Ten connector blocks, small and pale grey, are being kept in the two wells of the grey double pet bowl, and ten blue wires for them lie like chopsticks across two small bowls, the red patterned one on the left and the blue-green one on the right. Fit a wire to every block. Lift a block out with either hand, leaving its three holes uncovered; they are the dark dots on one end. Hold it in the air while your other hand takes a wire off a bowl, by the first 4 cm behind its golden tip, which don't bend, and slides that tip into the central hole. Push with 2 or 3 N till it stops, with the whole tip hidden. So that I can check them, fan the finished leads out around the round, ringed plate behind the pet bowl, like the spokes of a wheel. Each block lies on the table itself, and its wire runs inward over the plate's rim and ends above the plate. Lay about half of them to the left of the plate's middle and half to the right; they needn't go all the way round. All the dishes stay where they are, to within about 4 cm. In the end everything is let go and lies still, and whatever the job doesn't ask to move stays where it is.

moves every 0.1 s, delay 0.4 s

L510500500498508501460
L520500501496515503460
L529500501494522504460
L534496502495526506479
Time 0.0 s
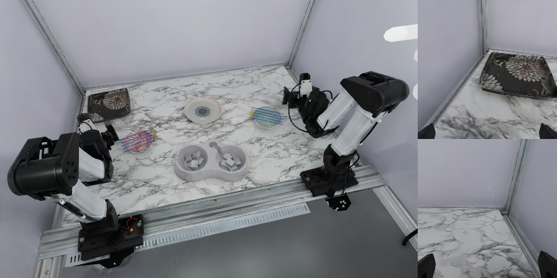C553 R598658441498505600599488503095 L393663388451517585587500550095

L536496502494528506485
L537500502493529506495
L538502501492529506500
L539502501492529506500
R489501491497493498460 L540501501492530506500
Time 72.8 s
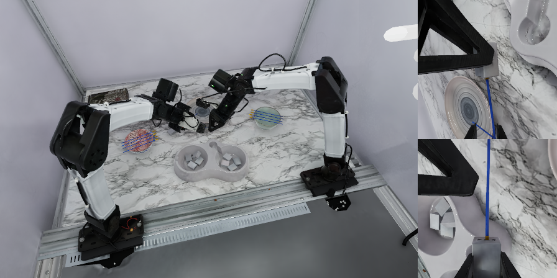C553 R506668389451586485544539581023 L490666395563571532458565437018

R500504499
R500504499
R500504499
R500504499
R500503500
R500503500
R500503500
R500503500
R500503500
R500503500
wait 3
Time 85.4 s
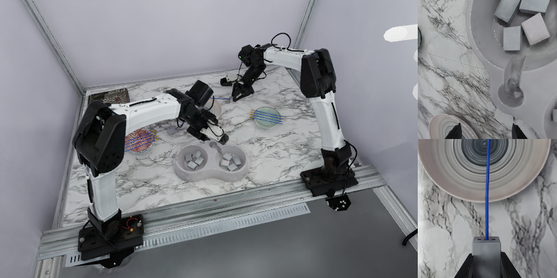C553 R535677445452587489479501598023 L507667380542589518440542432046

R515518503501486500490 L504521492494493517500
R511515499498490499490 L501519494495493516500
R508512493496494499490 L498517496496494515500
R505510492495496499490 L498516497497494514500
R505511490495497499490 L499516497498495513500
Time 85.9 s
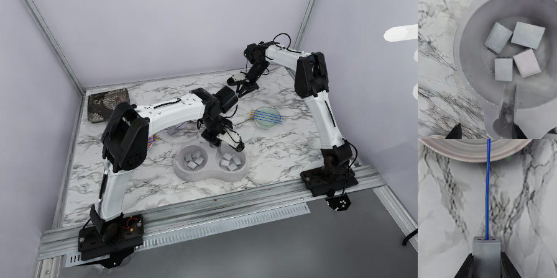C553 R541683455453587487461492592023 L517670374526596511435526428046

R505511490494498499490 L498517497498495512500
R505512491494498499490 L498517498499496512500
R504512491494499499490 L498516499499496511500
R504511491494499499490 L499515500499496511500
R504507491495499499490 L497514501499496509500
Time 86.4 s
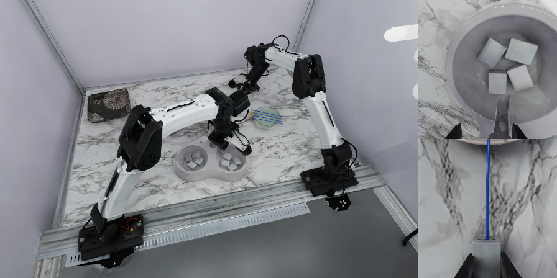C553 R542686456454588486457492590023 L519672371517598508435517426046

R504505492495499499490 L495514503500496508500
R504504492495499499490 L492514503500497508500
R504504492495499499490 L493513505501497507500
R505504491495499499490 L494513506501497506500
R504504491496499499490 L495513506502497506500
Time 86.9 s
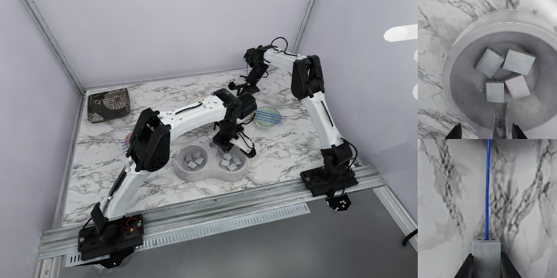C553 R542688455455588484457494590023 L521673369512599506435513425046

R503502494497499500490 L496512505501498505500
R503502496 L497508504501498504500
R503502497 L498502502
R502503498 L500498501
R501503499 L500497500
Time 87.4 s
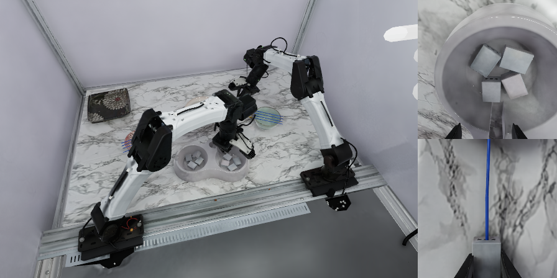C553 R542689454455588482456496590023 L520675370507600506436510424046

R500503498 L501497499
R500502499 L501498499
R500502499 L501498499
L501498499
L501498500
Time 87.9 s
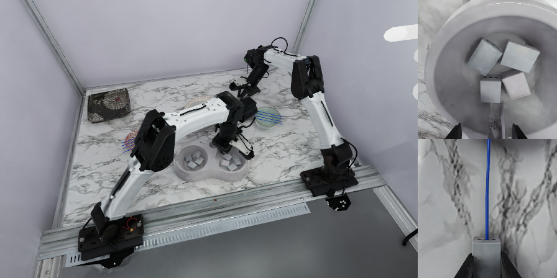C553 R543689454455587481456497590023 L519677370505600507437509423046

L501498500
L501498500
L501498500
L501498500
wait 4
R499500500500500500522
R499500500500500500522
R499500500500500500519
hold
hold
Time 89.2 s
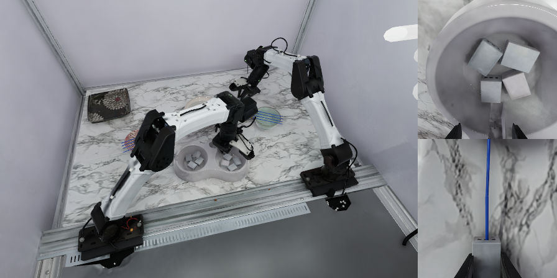C553 R543689453455587480456498590025 L519676370505600507437509423046

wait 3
R500484501503501501500
R500469501506501503500
R500457498507503503500
R500443497509506503500
R504438491509513503500
R510444484508519501500
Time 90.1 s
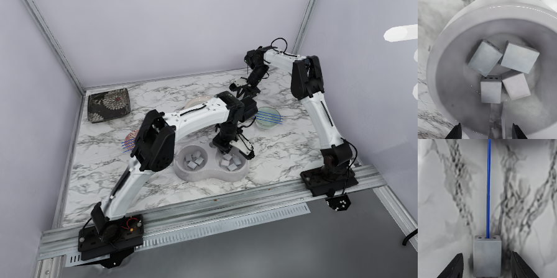C553 R543690453456587479456499590044 L519676370505600507437509423046

R515459476506524499468
R516469477506526498467
R516476480507528497478
R517478482507528496500
R517478483508529496500
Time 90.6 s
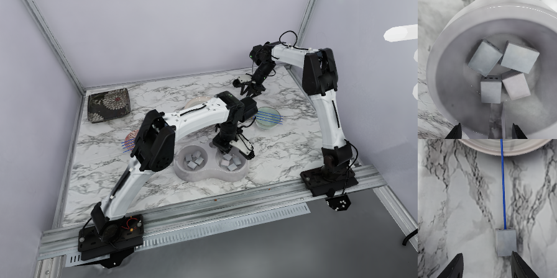C553 R548677444453587486468499595033 L519676370505600507437509423046

R517478484508529497500
R513481492508523498500
R512483494507521498500 L500506499499501501481
R511486497507519498500 L500512499498501502481
R512489493506518497500 L500515499498501502487
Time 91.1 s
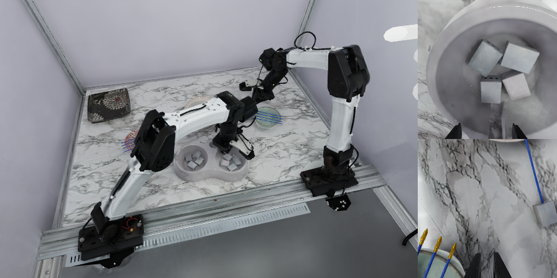C553 R555674429457590498497501600012 L519676370505600507437509423046

R510487494506515498500 L500517499498501503500
R507489499506513498500 L500521499497501503500
R506494502506511499500 L500524499497501504500
R506498503505509498500 L500526499497501504500
R506499502505508498500 L499527499497501505500
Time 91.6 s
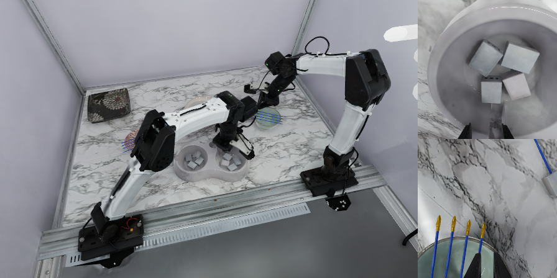C553 R559672422461592506517501599012 L519676370506600507437509423027

R505496503505507498500 L499527499497501505500
R504496503506507498500 L499526499497501504500
R504495504506506499500 L499525499497501504500
R503493505506505499500 L499522499497501504500
R502491507507504500500 L499521499498501504500
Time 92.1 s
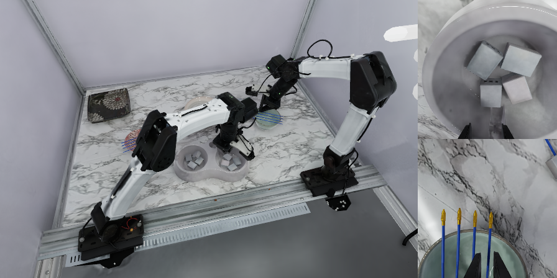C553 R561674420464593507525502597012 L520678370504600506437507423027

R501489508507503500500 L499521499498501503500
R501489508507503500500 L498520498498501503500
R501489507507502500500 L498519498498501503500
R501489507507502500500 L498519498498500503500
R501490507507502500500 L498517498498500503500
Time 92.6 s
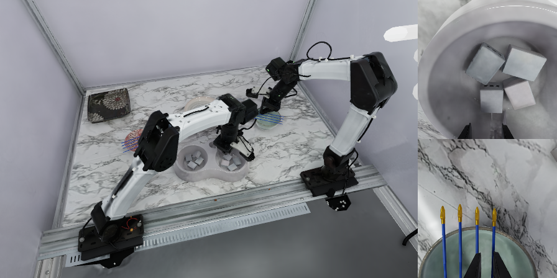C553 R562675419465593507528503596012 L520680370504600506437507423027

R500494505504501500500 L498511498
R500499503 L498504499
R500502501
R500503500 L500498501
R500503500 L500497501
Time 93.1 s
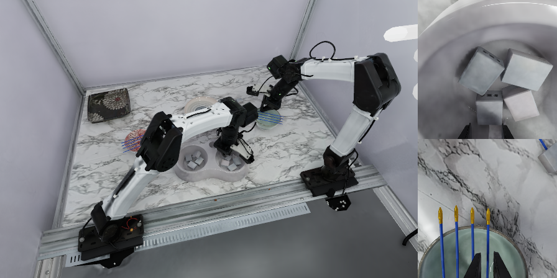C553 R562672420465593514530497595012 L520685370501600503436503423027

R500502500 L500497501
R500502499 L500497501
R500502499 L500497501
R500502499 L500497501
R500502499 L500497501
R500502500 L500497501
R500502499 L500497500
L500497500
L500497500
L500497501
L500497501
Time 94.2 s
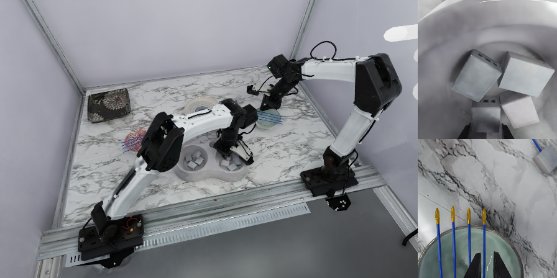C553 R562673421465593514530497595012 L519685370501600503436503423027

L500497500
L500497500
L500498501
L500498501
L500500501
L501503501500500501500
L501506501
L501509501499500501500
L501512501
L500515501498500502500
L500515501498500503500
L500514501498500502500
L500514500
L499513499
L499513499
L499513498498500503500
L499512499
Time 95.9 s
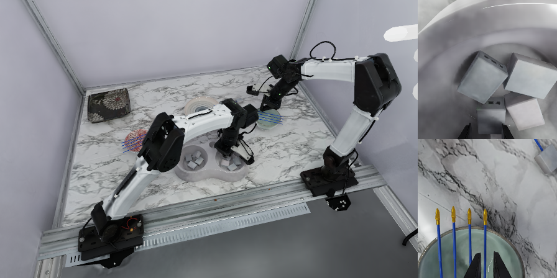C553 R562673421465593514530497595012 L520686370501600504436504423027

L499512499
L497511499
L498511499
L498511499
L497505499500500501500
L496499500500500500500
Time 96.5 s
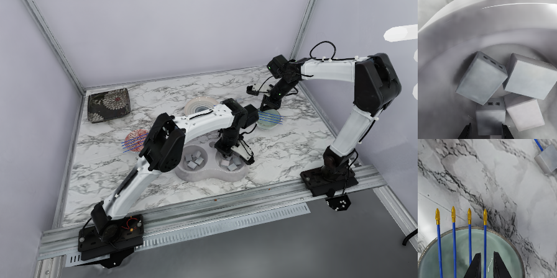C553 R562673421465593514530497595012 L520686370500600503436502423027

L496495499501500499500
L495490499
L496491498
L496491498
L497491498
L497491498
L497491497
L497491498
L497492498
L498491499
L499492500
L500492501
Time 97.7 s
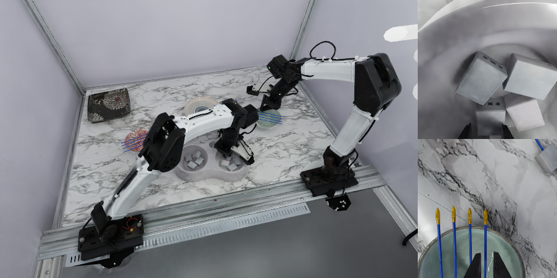C553 R562673420465593513530497595012 L520686370501600503436503423027

L501492501
L502492502
L502494502
L501495502
L501497501
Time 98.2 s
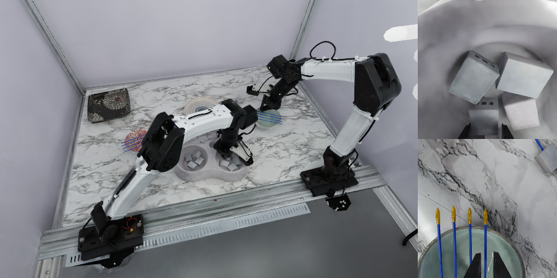C553 R562673420465593513530497595012 L519686369500600503436502424027

L501497501
L501498501
hold
hold
hold
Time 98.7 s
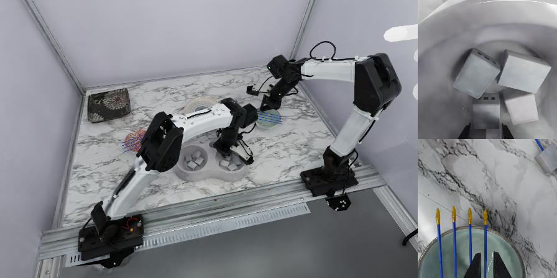C553 R562673420465593513530497595012 L519684370501600503436503424027

L501499500500500499506
L501499500500500499506
hold
hold
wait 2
L500505499
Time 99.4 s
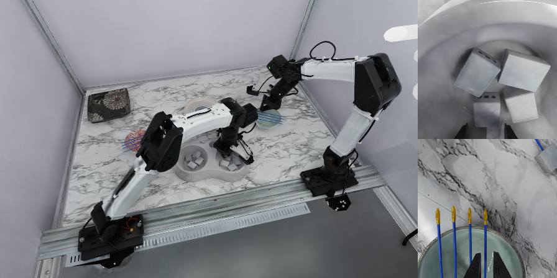C553 R562673420465593513530497595012 L519684370501600504436504424032

L500508499499500501500
L500508499
L500511499498500502500
L500514499498500502500
L500514499498500502500
L500517500498500503500
L500520499497500503500
L500520499497500503500
L500520499498500503500
L500520499497500503500
L500520499497500503500
L500520499497500503500
L500520499497500503500
L500518499498500503500
L500512499
L500508500
L500508501
L500508501
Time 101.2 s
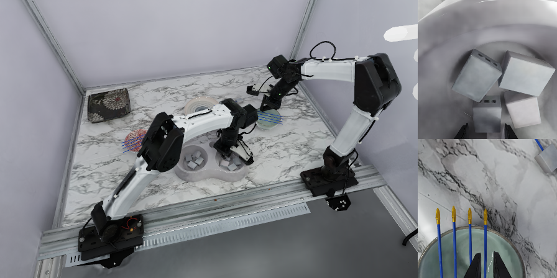C553 R562673420465593513530497595012 L519686369500600502435501424032

L500508501500499501494
L500508501500499501494
L500507501500499501495
L500502502
L499498503
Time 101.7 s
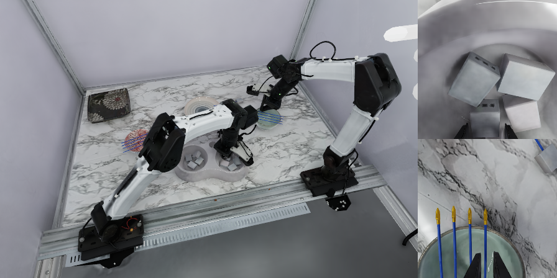C553 R562673420465593513530497595012 L519687369499600502435501424031

L499497503
L499497503
L499497503
L499497503
L499497503
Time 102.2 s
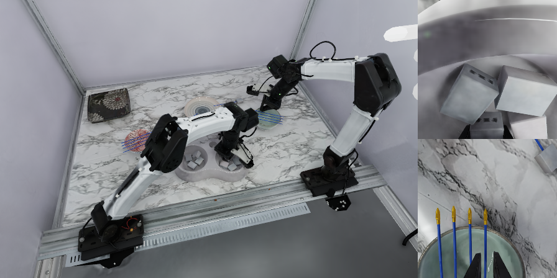C553 R562673420465593513530497595012 L520689368498600500435499424026

L499497503
L499497503
L499497503
L499497502
L499497502
L499498502
L499498502
L499498502
R500503500 L499498502500500499484
R500506500499500499500 L499498501500500499484
R500508500498500499500 L499498500500500500487
R500511500497500498500 L499498500500500500488
R500513500497501498500 L499498500500500500488
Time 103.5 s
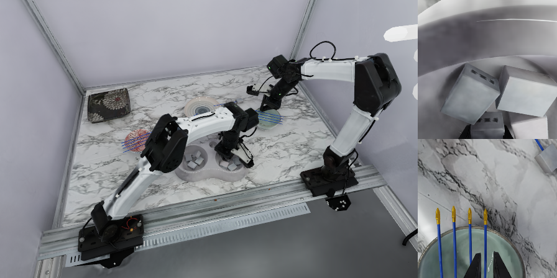C553 R562673420465593513530497595012 L520689369499600501436500423023

R500513500497501498500 L499498500
R500509501 L499484500501500498490
R500506501 L498472501503500495490
R500505501 L498471500503500495490
R499504501 L501464498504501494490
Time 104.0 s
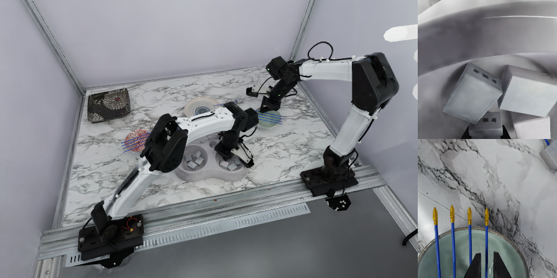C553 R562675420467594511530499595012 L520689369499600501436500423023

R499504501 L507464496504502493490
R499504501 L508468492503503494490
R499504501 L507473490501503494490
R499503501 L507477489500503495490
L507480489500503496490
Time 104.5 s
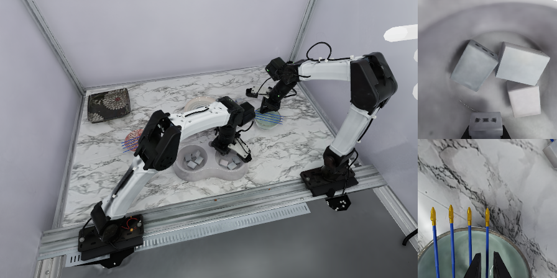C553 R562676420467594511530500595012 L517682372502600507438507422023

L508481489500503496490
L507482489500503496490
L507480489500503496490
L507480489500503496490
L507482489499503496490
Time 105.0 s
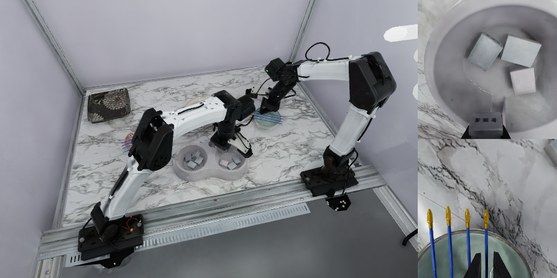C553 R562677420467594510531500595012 L518676372505599510438511422023

L507486489499503497490
L507488488498503497490
L507489488498503497490
L507489488498503497490
L507489488498503497490
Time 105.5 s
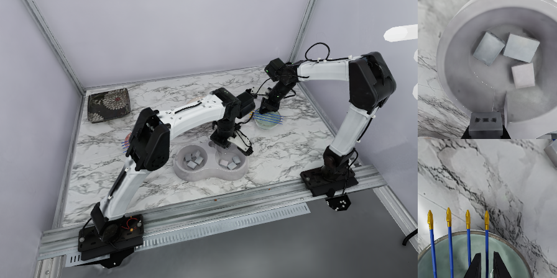C553 R562677420467594510531500595012 L518673373507599512438514423023

L507489488498503497490
L506490489498503497490
L505492490498503498490
L503496493
L503500495
L503501497
L503501499
L502501501
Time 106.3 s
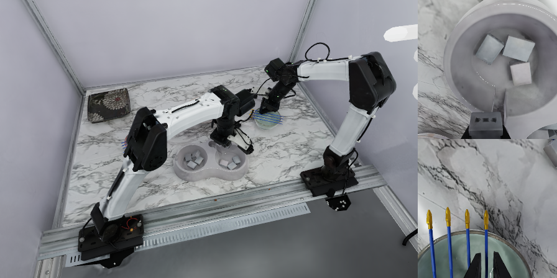C553 R562677420467594511531500595012 L518670371510599511438515423023

L501501502
L501501502
L501501502
L501501502
L501501502
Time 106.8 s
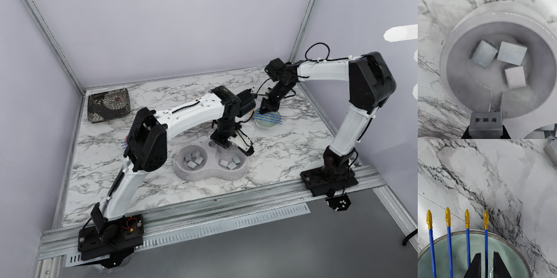C553 R562677420467594511531500595012 L519669370510599510437514424023

L501501502
L501501502
L500502501
L500503501
L499504500
L499504500
L499504500
R501500500500499500488 L499504501
R500500500500499500488 L499503500
L499504500
L499503500
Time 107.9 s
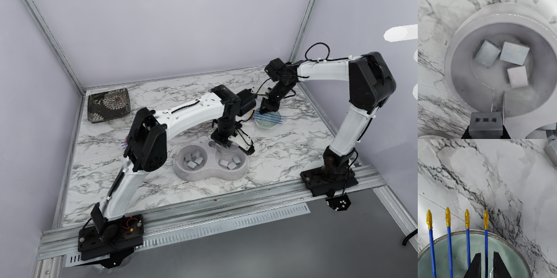C553 R562677420467594511531500595012 L519669370511599510437515424023

L499503500
L499503500
L499503500
L499503500
L495503502497492501490
L492503503494485500490
L488503504491478500490
L486501504489474500490
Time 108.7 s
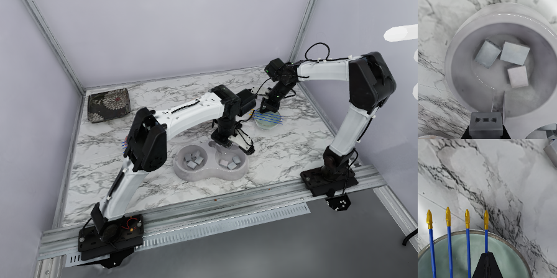C553 R562677420467594511531500595001 L519669371511599510437515424023

L485498506488472499490
L485495505488471498490
L485495502487471498490
L486496500487471498490
R499490500503497501499 L487496501487471498490
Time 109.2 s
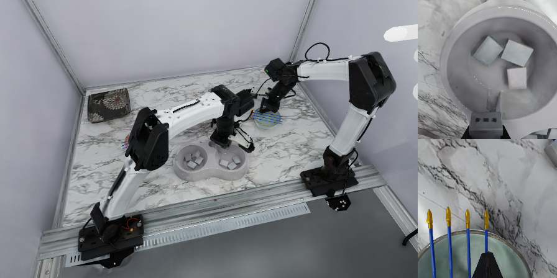C553 R562677420467594511530500595001 L517671372508599506453510412023

R497480501508493503499 L487497501487471498490
R491477501512486504499 L487496501487470498490
R484474502515481505499 L486496501486470498490
R477476502517477506499 L487495501487470498490
R472479504518475507499 L488495501487471498490
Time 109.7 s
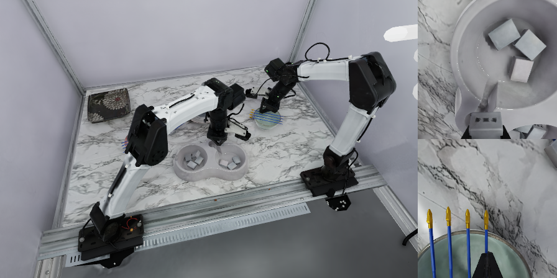C553 R562677420467594511529499596001 L512670375509600499483500401023

R469482506519474508499 L488495501487471498490
R468483507520474509499 L489495501486471497490
R467484507520474509499 L489495502486471497490
R467487506520474508499 L488495502486471497490
R467489505519474508499 L489496501487471498490
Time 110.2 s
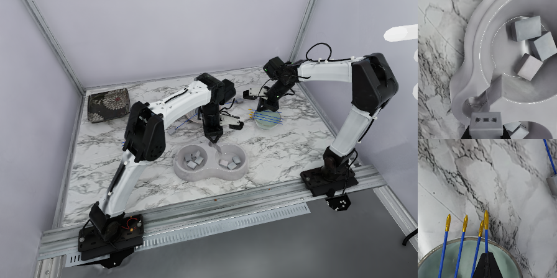C553 R557674420462592514505487599001 L507670377512599492516490402023

R467491505519474508499 L489496501487471498490
R468494505518474507499 L489497499486471498490
R468494504518474507499 L488497499485471498490
R467493504518474507499 L487497499485470497490
R466491504518473508499 L488495500486470497490
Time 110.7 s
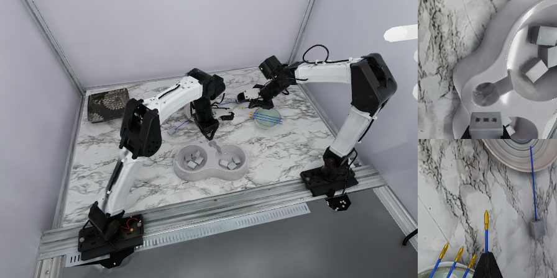C553 R547671422452586519477467592001 L503670380517598486546480413023

R465489505519473509499 L491494501486470497490
R465486506519473509499 L498488506489471496490
R457482508519474510499 L506485513493475494490
R449479509518475511499 L512486519496480493490
R443478501515478511499 L512487517498486493490
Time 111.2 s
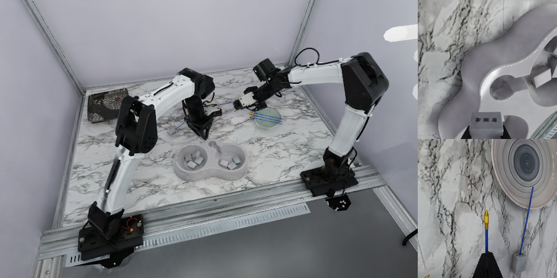C553 R539674423444581516453453575001 L497673382521595478571470437023

R443479491511481510499 L509491511498491495490
R448480484508485509499 L504495502497494497490
R456480477505487508499 L503495501497496497490
R465482476504489507499 L503494501498497497490
R472483477503491506499 L503494501498498497490
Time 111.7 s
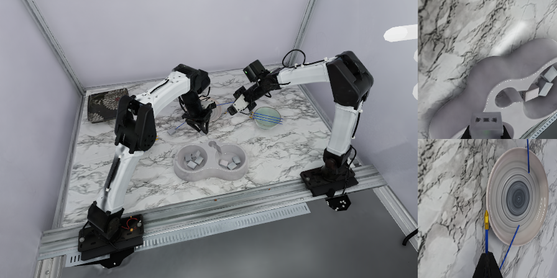C553 R524674423437577510438442553001 L499670387529594481582465454023

R476483480503492506499 L502495501498498497490
R480483485503494506499 L500496500
R482483488502495506499 L499499499
R484483491502496506499
R485483492502496506499
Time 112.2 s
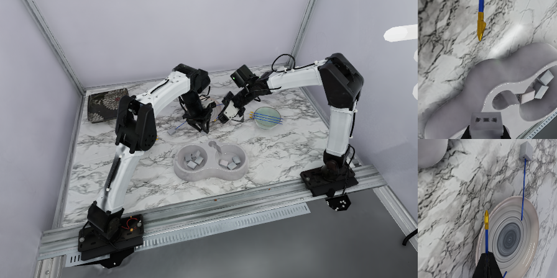C553 R514674413435576503432440542001 L500669388532593481582463456023

R485483492502496506499
R485483492502496506499
R485483492502496506499
R486483493502497506499
R487483496502497506499
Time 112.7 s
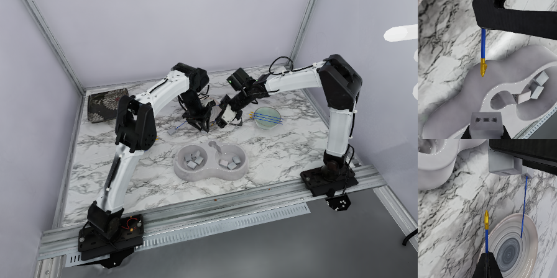C553 R511674408435576500430440539001 L500669388533592480582462458023

R489483498502498506499
R490483500502499506499
R490483501502499506499
R490483501502499506499
R490483501502499506499
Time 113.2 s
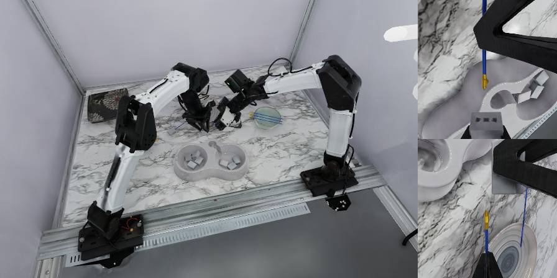C553 R510674406435576498429440537001 L500669388533592480582462458023

R490483501502499506499
R491484501502499505499
R494486501501499504499
R497490501501500503499
R500494500
R501496500
R502497500
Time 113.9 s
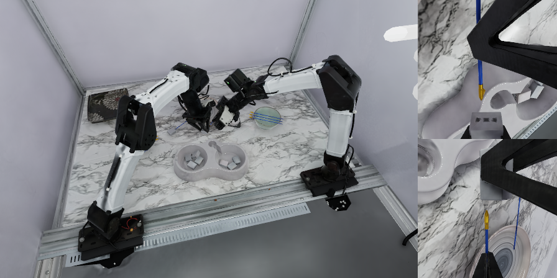C553 R507671406432573498431437535001 L500669388533592480582462458023

R502499500
R502502500
R502504500
R502504499
R502504499
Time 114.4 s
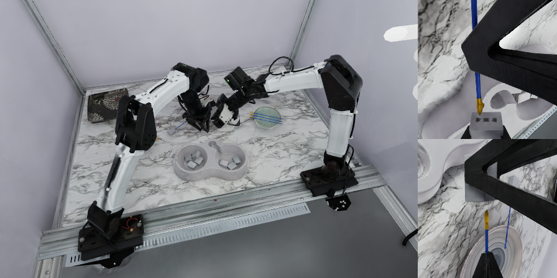C553 R506669406430572499433435534001 L500669388533592480582462458023

R502504499
R502504500
R502504500
R502504500
R502504500
R502504499
R502503500
R501502500
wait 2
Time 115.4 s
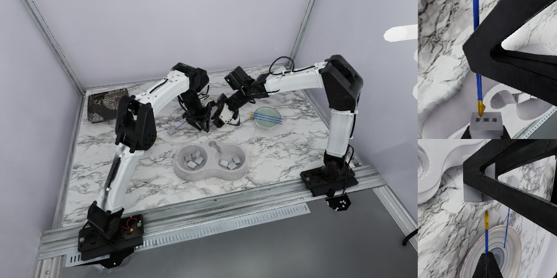C553 R507669406430572499433435535001 L500669388533592480582462458023

R500500498
R500499496500499500499
R500499496
R500499497
R499498497
R499498497
R499498497
R500497498
